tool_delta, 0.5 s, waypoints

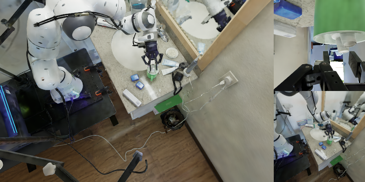R 105 842 412, 12 49 -87, 99 0 14, 34. Camera 957, 0 95 30, 100 0 0

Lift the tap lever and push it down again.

R493505451489502488499
